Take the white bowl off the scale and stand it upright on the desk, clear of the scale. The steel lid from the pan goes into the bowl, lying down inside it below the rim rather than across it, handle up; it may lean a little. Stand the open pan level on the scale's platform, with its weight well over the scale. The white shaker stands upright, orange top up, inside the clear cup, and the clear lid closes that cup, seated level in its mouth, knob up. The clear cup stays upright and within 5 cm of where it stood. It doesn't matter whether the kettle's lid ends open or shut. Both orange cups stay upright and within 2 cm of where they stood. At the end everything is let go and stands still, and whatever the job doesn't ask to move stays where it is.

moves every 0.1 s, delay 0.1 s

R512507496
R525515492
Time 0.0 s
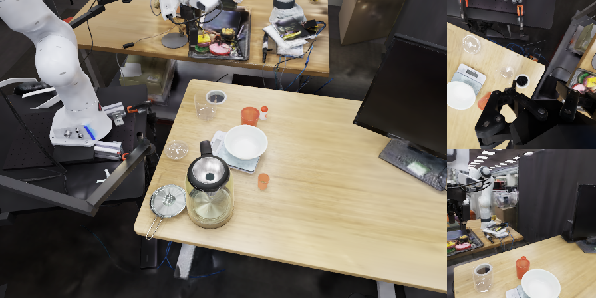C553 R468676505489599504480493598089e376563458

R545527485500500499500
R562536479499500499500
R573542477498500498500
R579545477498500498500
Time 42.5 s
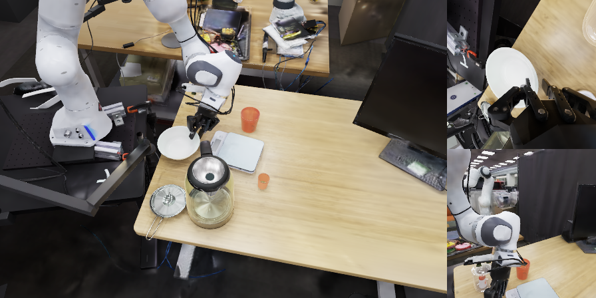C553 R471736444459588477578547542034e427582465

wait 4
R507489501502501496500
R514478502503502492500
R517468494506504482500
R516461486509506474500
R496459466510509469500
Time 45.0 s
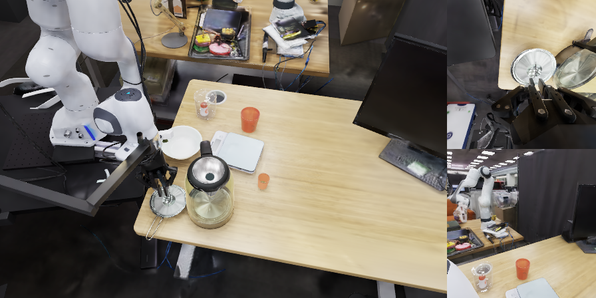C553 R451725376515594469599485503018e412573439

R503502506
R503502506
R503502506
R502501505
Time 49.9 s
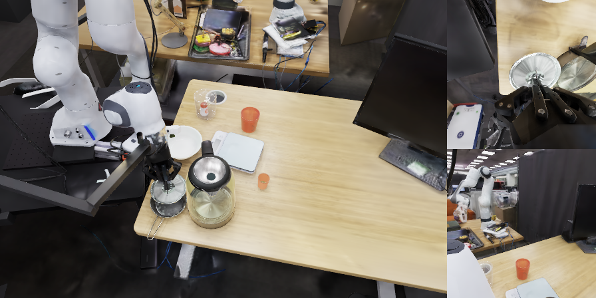C553 R453725385512593466599485494004e416574450

R495486547502509500496
R500484537501510499496
R505481531501512499496
R510483541500516499496
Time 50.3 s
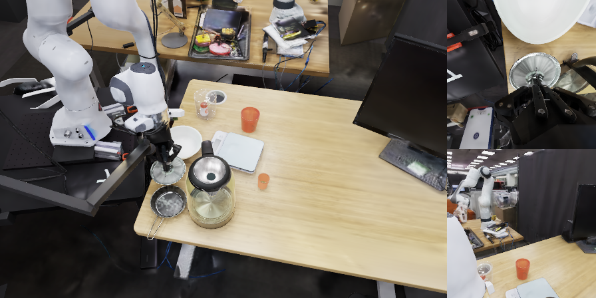C553 R452721402507594468597486480004e406571469

R513484550499521499496
R516489559495523499496e458539613
R519492562492523499496e454549615
R519493550490518499496
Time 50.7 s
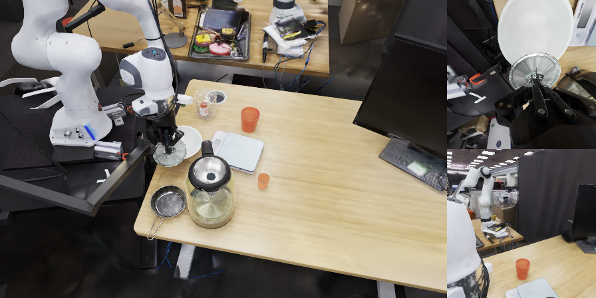C553 R452722423498597474590490458004e396575487

R517495537490513498496
R515497523492508497496
R513499517495505497496
R511499509498503497496
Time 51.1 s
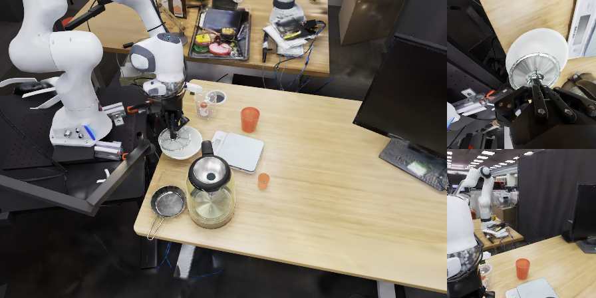C553 R454722434495594466586487450004e387583505

R510498505499502497496
R510497503500501497496
R509497503500501497496
R509497503e496508510
R509497502e496508510
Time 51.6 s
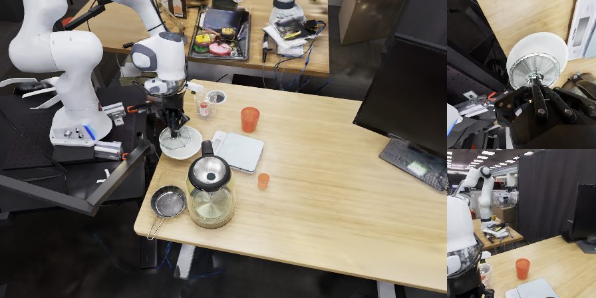C553 R455722435495594467585486448004e386585507

R508497501
R506497500
R503498499
hold
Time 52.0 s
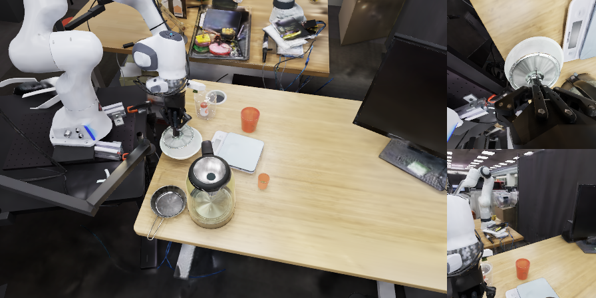C553 R457721435497594467584485448004e386586508

hold
hold
hold
hold
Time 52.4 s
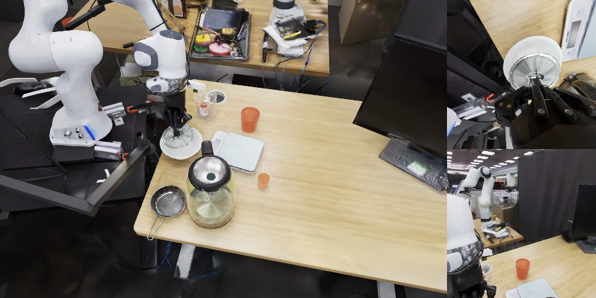C553 R457721435497594465585484449004e386587510

hold
R502511500
R504521500
R506527499
R509528499
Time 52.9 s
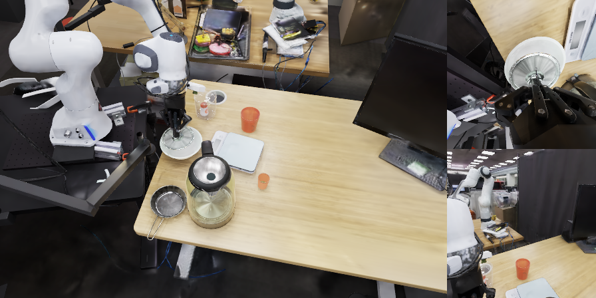C553 R456725435496594465585485449004e389589510

R509520500
R509513501e521503496
R508506501e511501498
R506502501
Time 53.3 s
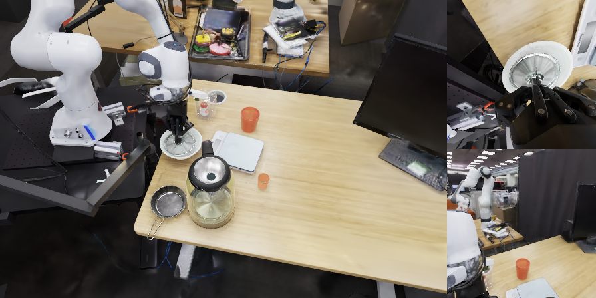C553 R457731435495594466585486448004e397591510

R505500500
R505500499
R505502499
R505504499
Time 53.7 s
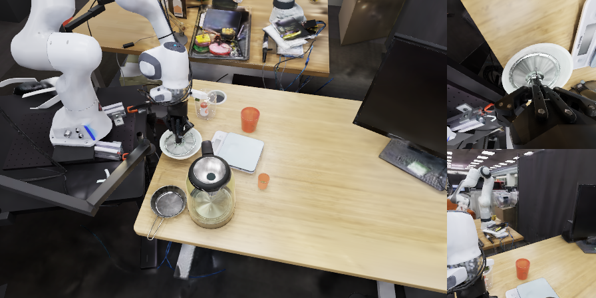C553 R458732435496594467585486449004e397591510

R504505498
R503506498
R503505498
R503504498
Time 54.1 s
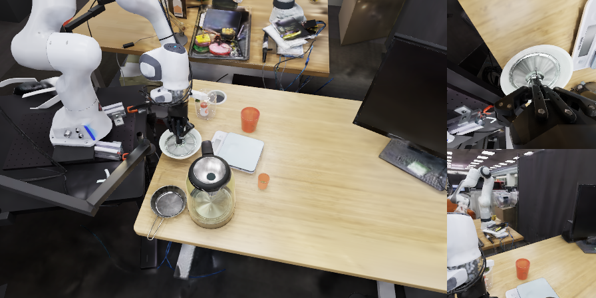C553 R458733435496594466585485449004e399592510

R503502499499500500516
R503501499499500499516e501503502
R503500499499500499516
R503500499
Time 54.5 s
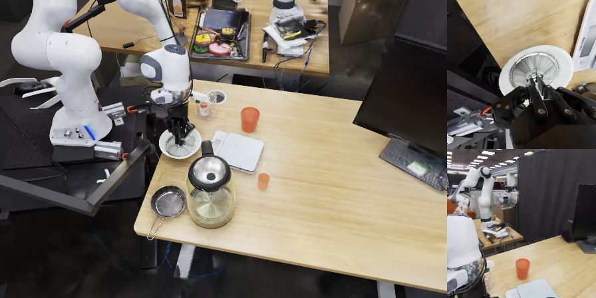C553 R458734435496594466585485449018e400592510

R503499499
R502499499
hold
hold
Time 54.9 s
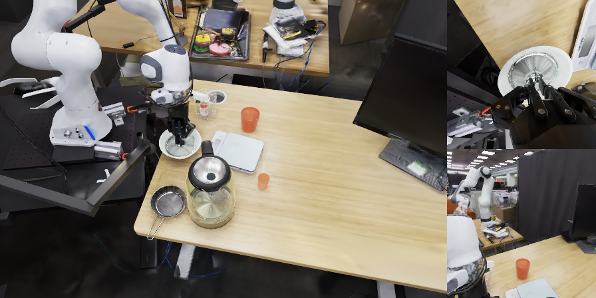C553 R458734435497594465585484449020e400593511

hold
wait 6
R500490498502494502500
R500481496503489504500
R500477487506478508500
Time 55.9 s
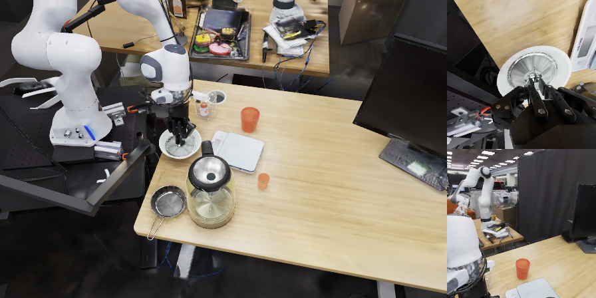C553 R459733434497594465586484451020e400592510

R497476481508471511500
R493481478510466514500
R492486477511465516500
R493490478511464516500
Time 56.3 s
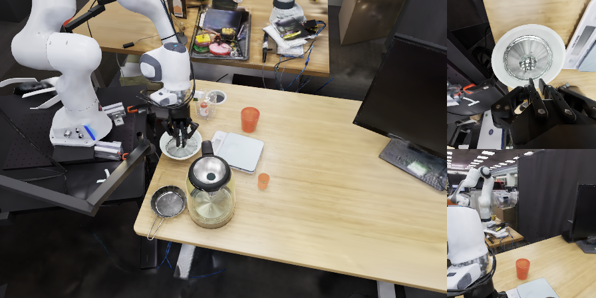C553 R461726426497594465597495478020e401588505

R495492478510464516500
R496494478508463516500
R498496478506463516500
R500499477503463516500e515490472
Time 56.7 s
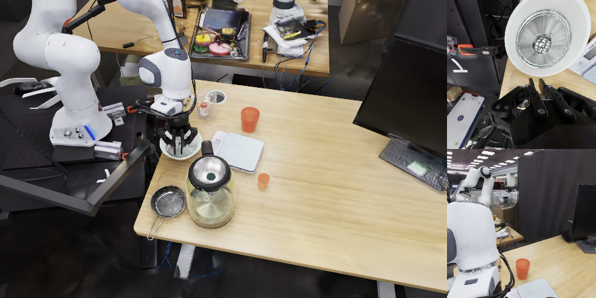C553 R459724415492595468597515519020e407582494

R502501476501463515500
R503505475499463515500
R503508474497463515500
R503511473495463515500
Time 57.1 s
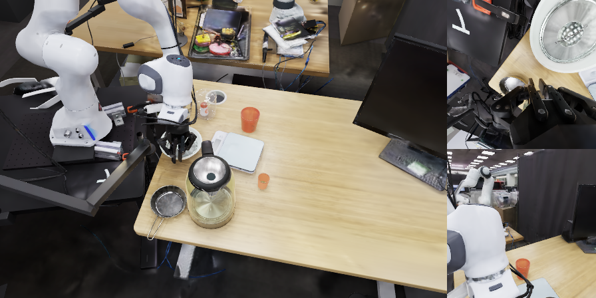C553 R459724406490593463580529552020e413582488

R503513471493464514500
R502514471492470512500
R500514472492475511500
R499513475493482508500
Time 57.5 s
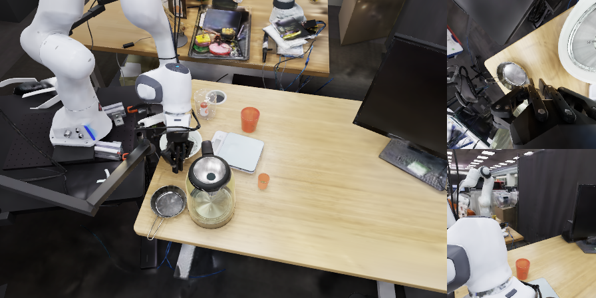C553 R459728398494589455556540572020e421585484

R500512478495487506500
R502508485497492504500
R503505492499495503500
R504502497500496502500
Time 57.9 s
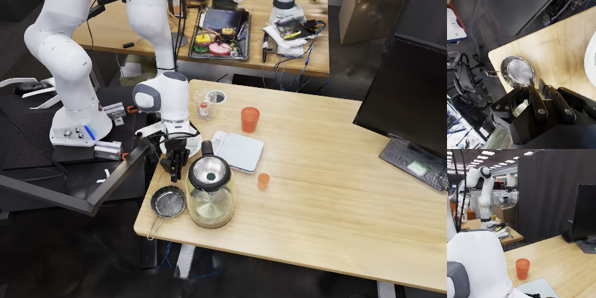C553 R458731393494587450549546574020e426589483

R504501500500497502500
R503501501501497502500
R503501501501497502500
hold
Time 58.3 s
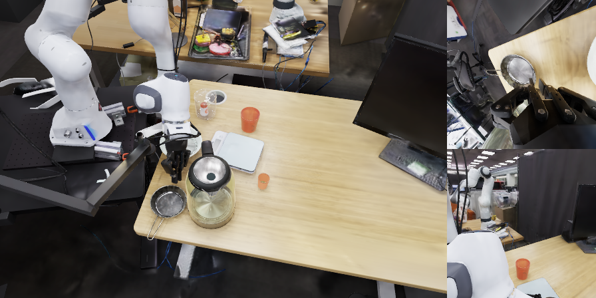C553 R459731393495587450547546575020e427589483

hold
hold
hold
hold
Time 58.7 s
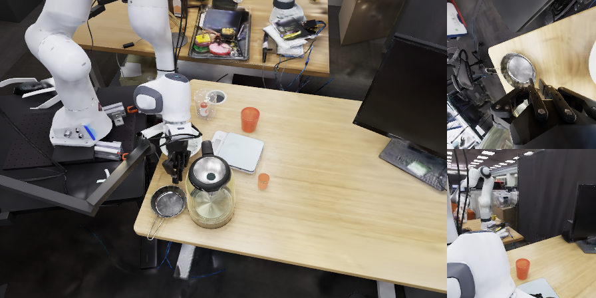C553 R459731392495587450545547576019e427589482

hold
hold
hold
hold
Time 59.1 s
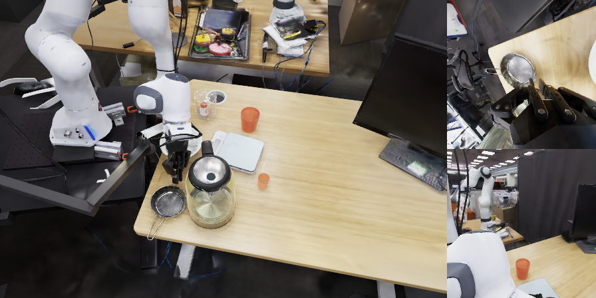C553 R459731392494587450545546576019e427589482

hold
hold
hold
hold
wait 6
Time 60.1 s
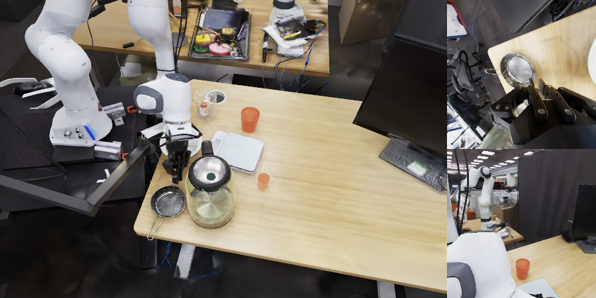C553 R459731392494587451546546576019e427589482

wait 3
R500509494
R501519489
R501524486
R503525484
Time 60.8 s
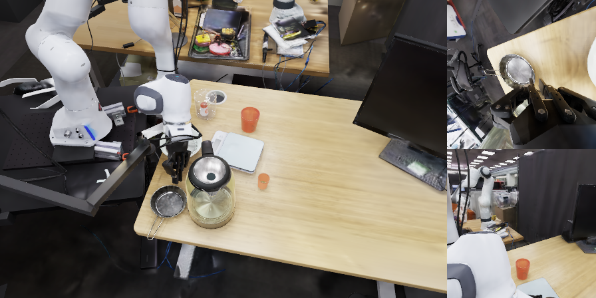C553 R459733392494588452546545577019e429589479

R503521483
R503518485497499500500
R502515489496499500500
R502514491496499501500
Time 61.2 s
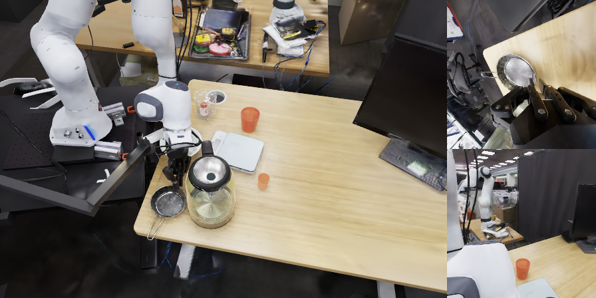C553 R460736390494588453547544577019e432591475

R501512493497499501500
R501511493497499500500
R501510493
R501510493
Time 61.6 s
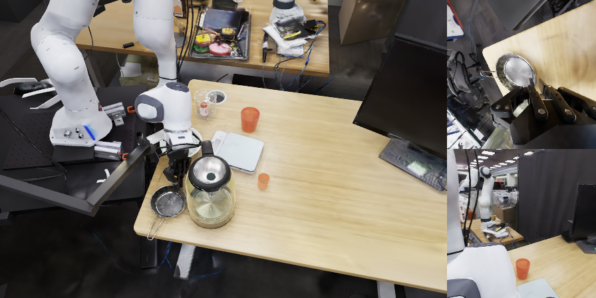C553 R460737390495588452546544577019e434592475

R500509493
R500506494
R500503497
hold
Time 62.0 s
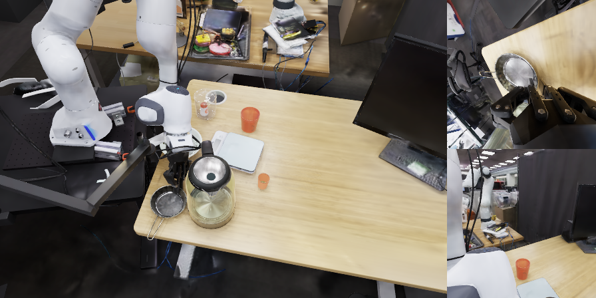C553 R460740388494587451546546576019e436595475

R501499501
R501498502
R500497502
R500497502
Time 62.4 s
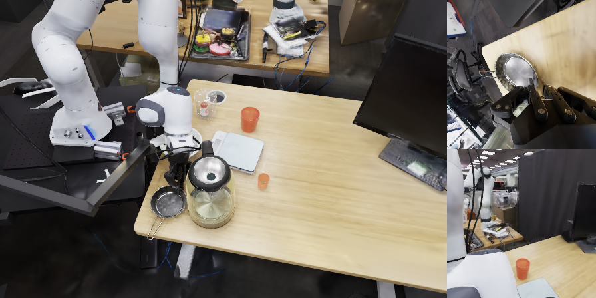C553 R460740387495586450546547576019e437596475

R499497502
R499497502
R499498502
R499498502
R500498503
R500498503
R499498503
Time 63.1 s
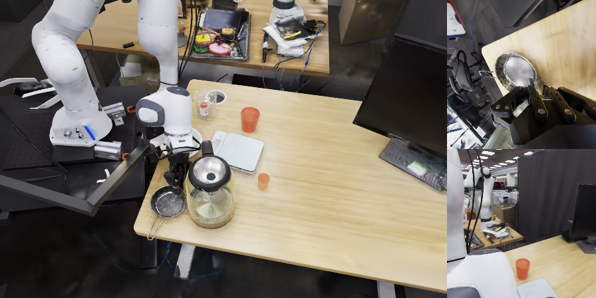C553 R460740387495586450546547575019e437596475

R498499502
R497499501
R497499501
R497500500
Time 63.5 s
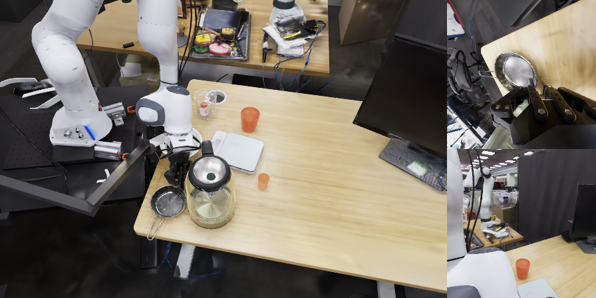C553 R460740388495587450547546576019e436595475

R498499500
hold
hold
hold
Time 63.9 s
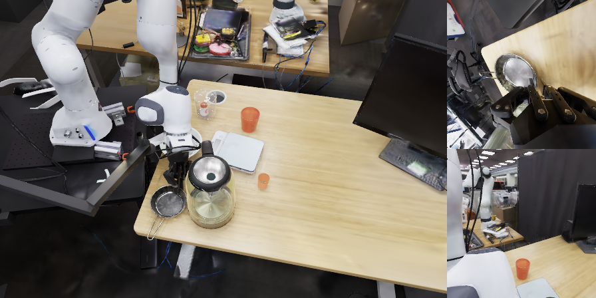C553 R460740388495587451546546576019e436595475

hold
R500500499500500501480
R500500499500500501480
R500500500500500501482
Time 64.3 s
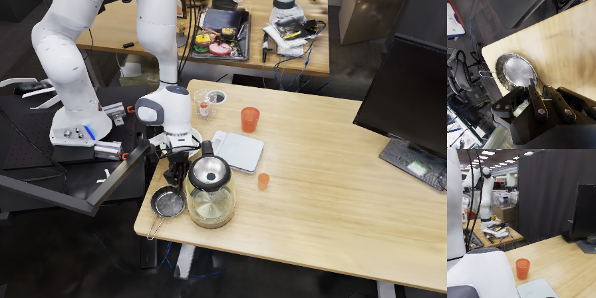C553 R460739388495587451546546576004e436595475

hold
hold
hold
hold
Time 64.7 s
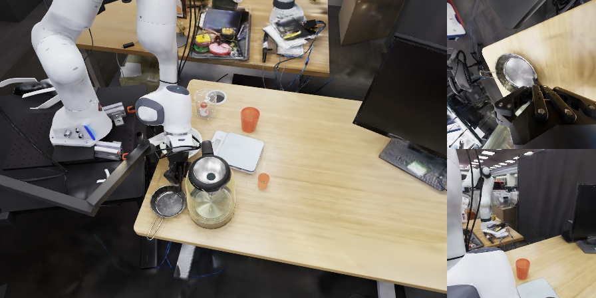C553 R459739388494587451545546576004e435594477

hold
R502500499
R502500499
R501488505500502500496
R501475511500503500496
R501463530500509499496
R500457549501514498496
R501459568501520498496
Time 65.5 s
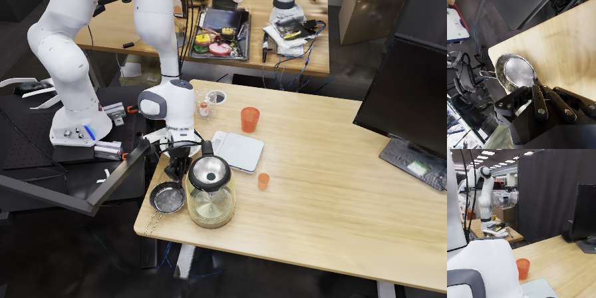C553 R460732390490586450549548573004e429592483

R503464578500524498496
R512471576498527498496
R523475569496530497496
R542481556495531497496
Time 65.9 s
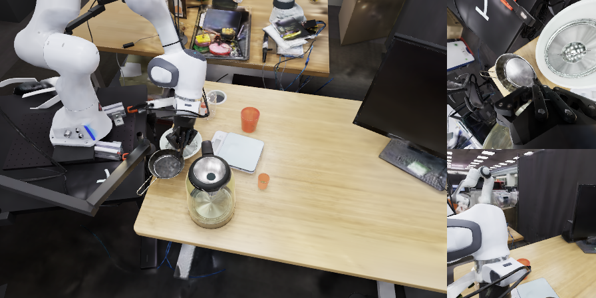C553 R460722417478588459565545562004e409587499

R556485543493531498496
R570493529492529499496
R578501520492527500496
R584511508491523500496
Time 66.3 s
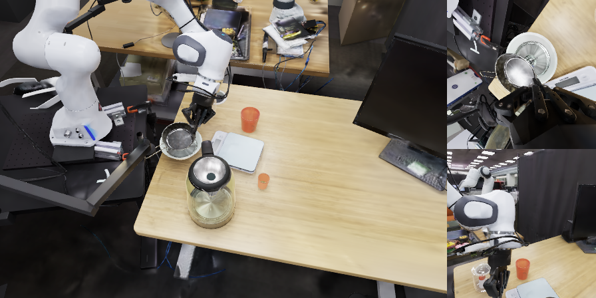C553 R474717437468589469580543541004e408590503

R586517499491521501496
R586522488492517502496
R586525481492514502496e574566473
R583528474492510502496
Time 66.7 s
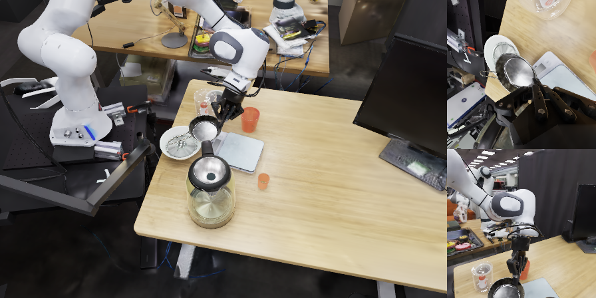C553 R498718442463589474587543524004e425602500

R580529471493508502496
R566528473493506502496
R555528476494505502496
R540527481494504502496
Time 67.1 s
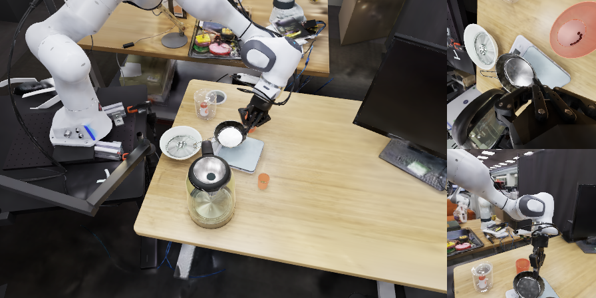C553 R522721435461589476588544518004e442616490

R529526486494503502496
R518523489494503502496
R510520491495503502496
R504518491496504501496
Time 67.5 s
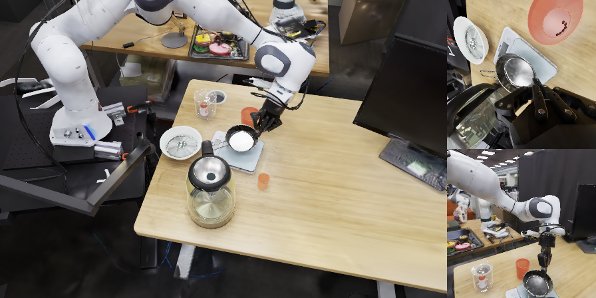C553 R529723434460588474587545518004e447623485

R501517491496504501496
R500517490496504501496
R500517490496504501496
R500516491496503501496
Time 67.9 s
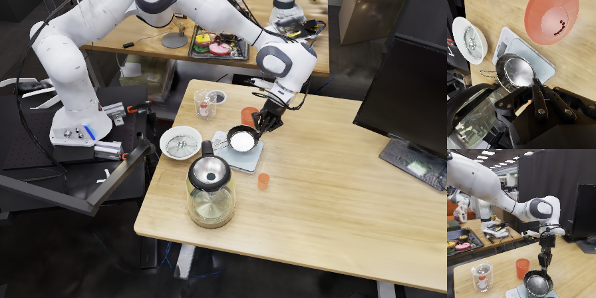C553 R529724434459588474588545517004e448625484

R500512492497502501496
R501506495
hold
R501496501
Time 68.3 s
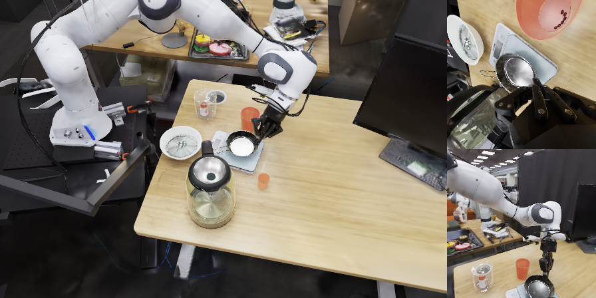C553 R529729431458586472587547513004e449628482

R500494502
R498495501
R497496500
R497496499
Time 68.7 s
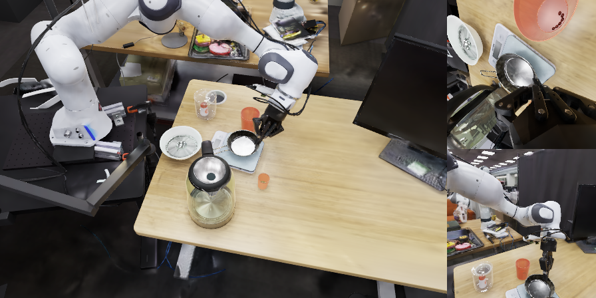C553 R530729432458587472588547513004e449629482

R497496499
R497496499
R497497499
R497498498
R497499498
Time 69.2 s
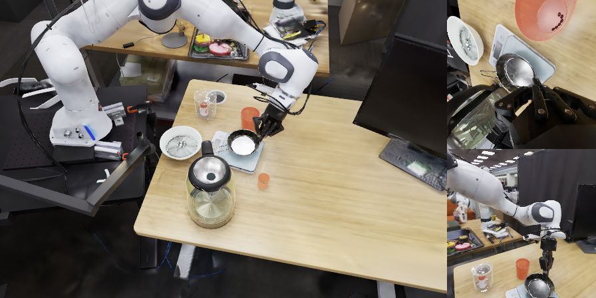C553 R530728432458587473588546513004e449628482

R497500499
hold
hold
hold
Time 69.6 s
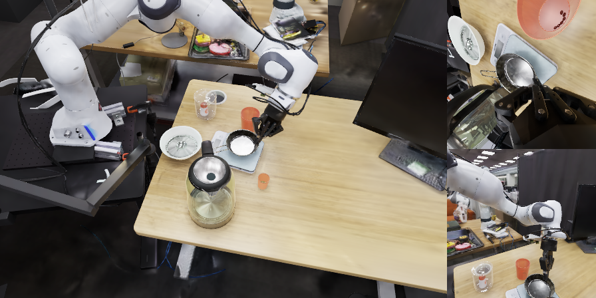C553 R529728432458586473587547513004e449628482

hold
hold
hold
R501500498
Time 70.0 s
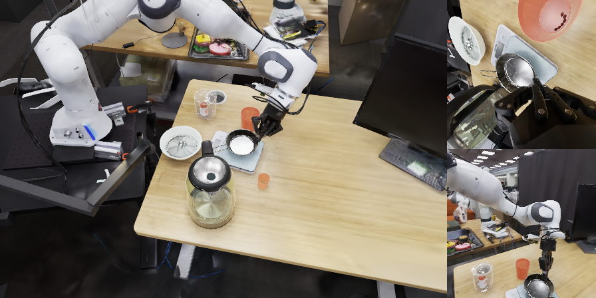C553 R529728432458586472587547513004e449628483

R501501498
R501501498
R501501499
hold
hold
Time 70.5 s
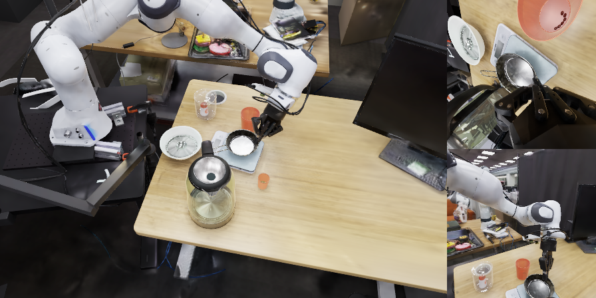C553 R529728432458586472588547513004e449628483

hold
R501506500
R501513501
R501515501
R501517501
R501515500
R502513499
R502511499
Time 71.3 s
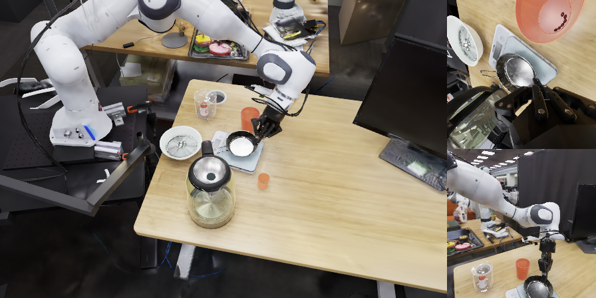C553 R529730432458586472587547514004e449628483

R503510499
R503509499
R503509499
R503509499
R503509499
R503508499
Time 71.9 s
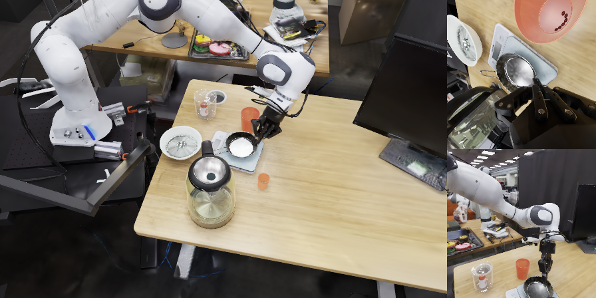C553 R528731432458586472587547514004e449629483

R503506500
R504503501
R505501503
R504500503
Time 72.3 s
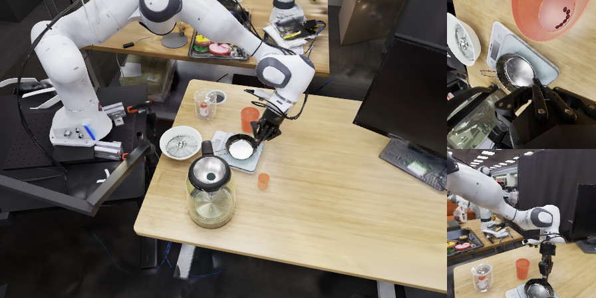C553 R529733431458586471587547514004e450630482

R502501503
R500501503
R498501502
R498501502
